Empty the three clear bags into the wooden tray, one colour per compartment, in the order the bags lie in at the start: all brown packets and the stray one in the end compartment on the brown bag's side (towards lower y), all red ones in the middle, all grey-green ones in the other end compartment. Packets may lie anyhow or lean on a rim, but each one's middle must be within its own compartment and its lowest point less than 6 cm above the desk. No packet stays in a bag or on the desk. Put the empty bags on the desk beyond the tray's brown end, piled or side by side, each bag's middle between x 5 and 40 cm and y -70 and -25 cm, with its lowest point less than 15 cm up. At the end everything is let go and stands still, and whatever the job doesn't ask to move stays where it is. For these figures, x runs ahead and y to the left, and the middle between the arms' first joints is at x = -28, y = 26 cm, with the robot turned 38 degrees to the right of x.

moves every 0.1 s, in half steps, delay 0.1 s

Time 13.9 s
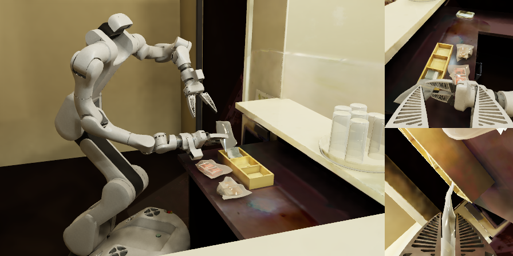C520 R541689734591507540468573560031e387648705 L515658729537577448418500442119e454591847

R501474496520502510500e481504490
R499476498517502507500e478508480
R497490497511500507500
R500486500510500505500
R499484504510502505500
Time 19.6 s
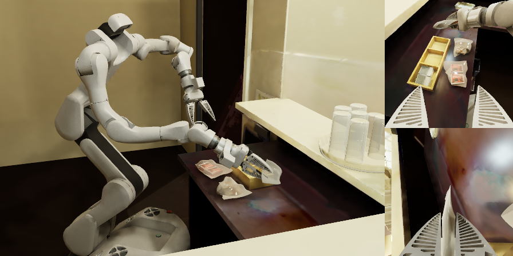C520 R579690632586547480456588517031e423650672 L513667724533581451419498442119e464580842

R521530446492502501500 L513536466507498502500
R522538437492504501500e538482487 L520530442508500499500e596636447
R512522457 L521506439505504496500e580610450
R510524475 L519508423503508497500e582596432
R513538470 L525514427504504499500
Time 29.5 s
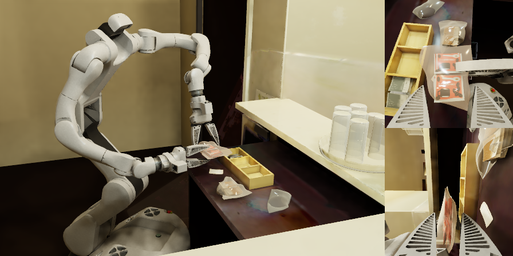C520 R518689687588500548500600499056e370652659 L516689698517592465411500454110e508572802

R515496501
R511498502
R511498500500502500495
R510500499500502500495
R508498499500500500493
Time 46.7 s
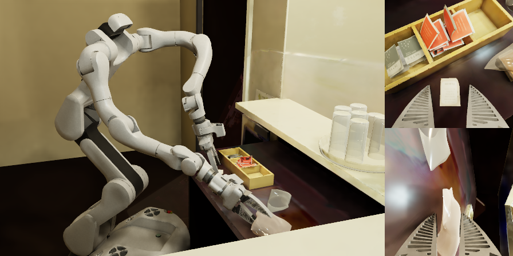C520 R568708574577547457541412478054e432644656 L529713694533594496488500401084e509571755

L499508498
L501506497
L501506497
L501504497
L501504497497502499495
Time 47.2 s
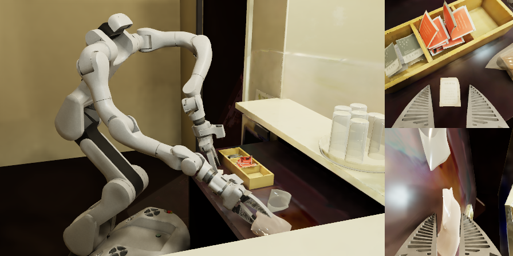C520 R568708574577547457541412478054e432644656 L529715694533594496488500401084e509572755

L501502497497502499495
L499502498500500500491
L499500498500500500491
L500500500500500500491
L500500500500500500491
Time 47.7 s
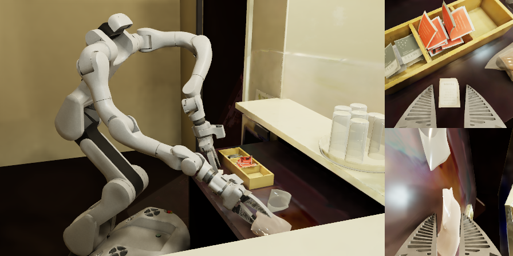C520 R568708574577547457541412478054e432644656 L529715694534594495487500401069e509572755

L500500500500500500491
L500500500500500500491
L500500500500500500491
L500500500500500500491
L500500500500500500491
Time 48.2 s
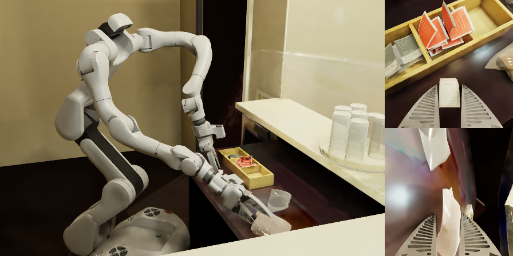C520 R568708574577547457541412478054e432644656 L529715694534594495487500401050e509572755

L500500500500500500491
L500500500500500500491
L500500500500500500491
L500500500500500500495
L500500500500500500495
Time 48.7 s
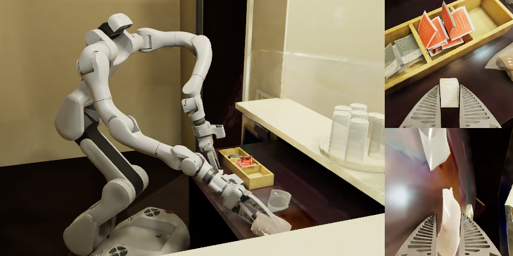C520 R568708574577547457541412478054e432644656 L529715694534594495487500401044e509572755

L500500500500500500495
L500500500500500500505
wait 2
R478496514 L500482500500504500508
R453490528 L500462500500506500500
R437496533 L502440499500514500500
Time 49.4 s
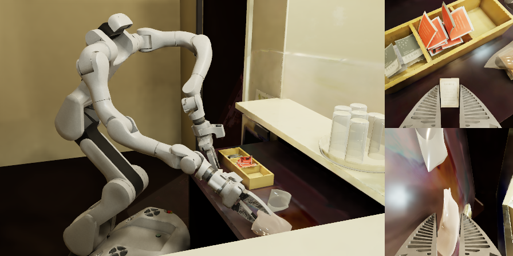C520 R566705575578546457540411478054e429646657 L529713694534594495486500401044e509570756

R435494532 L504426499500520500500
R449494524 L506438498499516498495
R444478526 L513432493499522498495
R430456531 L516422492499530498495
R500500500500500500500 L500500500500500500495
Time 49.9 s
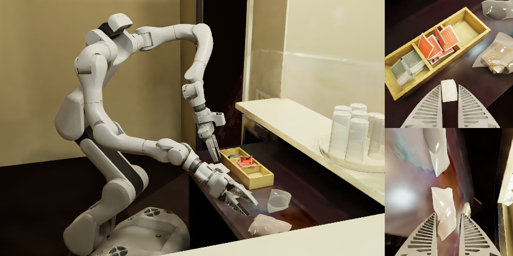C520 R553698583578546457540411477054e414653662 L529698693532594489469500405036e509558762

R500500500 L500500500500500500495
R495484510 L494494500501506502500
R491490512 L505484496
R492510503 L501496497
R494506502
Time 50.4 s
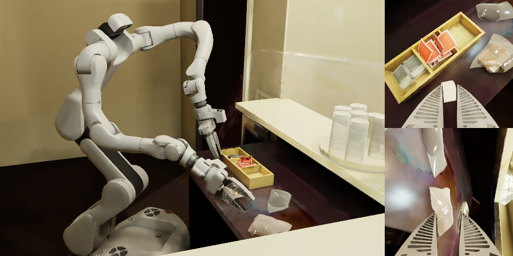C520 R552696583578546457540411477054e411654663 L529696693532594489467500406030e509555763

R494506502
R496506501 L498510501500492500527
R496504501 L497524503500480500527
R498504501 L494534506500474500540
L491536505500474500530
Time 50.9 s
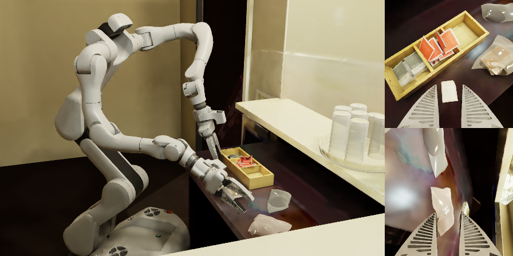C520 R552696583578546457540411477054e411654663 L529698694533594491475499403061e509558762

L493540505502486499516
L497544503
L499542503
L500536500
L500528500
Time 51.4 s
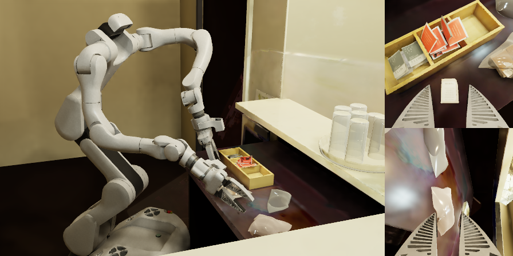C520 R552697583578546457540411477054e411654663 L528707694533594494483500401083e509566757

L500522500
L502520499
L502518499
L502514499
L502512499
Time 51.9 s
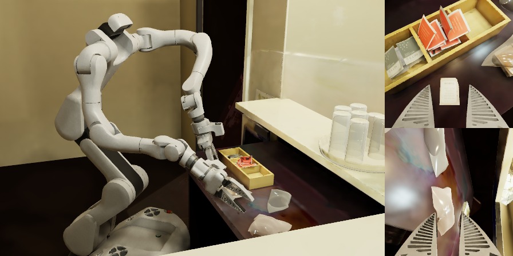C520 R552697583578546457540411477054e411654663 L528712694533594495483500401083e509569756

L503512501
L503510501
L502508499
L502506499
L502506499
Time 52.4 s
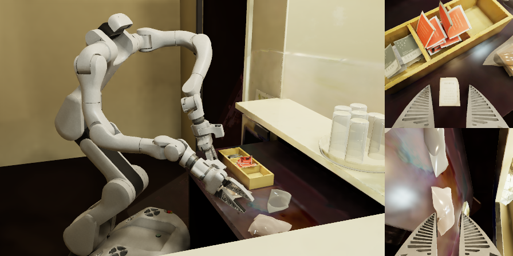C520 R552697583578546457540411477054e411654663 L528714694533594495483500401083e509571755

L503504501
L503504501499498498495
L502502499499498498495
L500502500500500500491
L500502500500500500491
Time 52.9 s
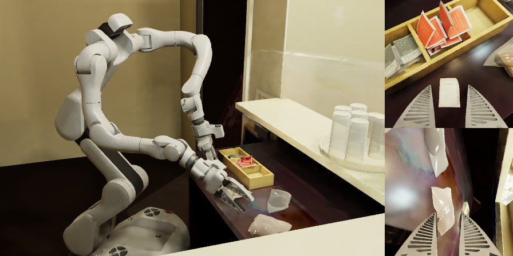C520 R552697583578546457540411477054e411654663 L528715694534594494484500401077e509571755

L501502502500500500491
L501500502500500500491
L502500499500500500491
L502500499500500500491
L500500500500500500491
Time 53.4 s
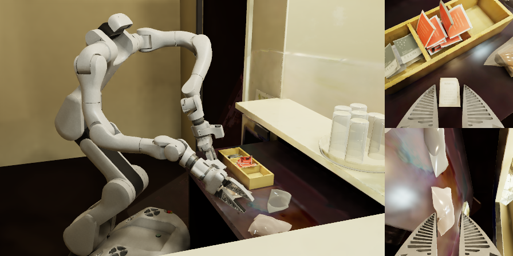C520 R552697583578546457540411477054e411654663 L528715694534594495484500401057e509571755

L500500500500500500491
L500500500500500500491
L500500500500500500491
L500500500500500500491
L498500501500500500491
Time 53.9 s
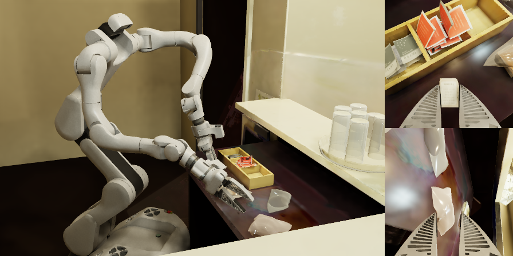C520 R552697583578546457540411477054e411654663 L528715694534594494484500401041e509571755

L498500501500500500491
L500500500500500500495
L500500500500500500495
L500500500500500500495
L500500500500500500505
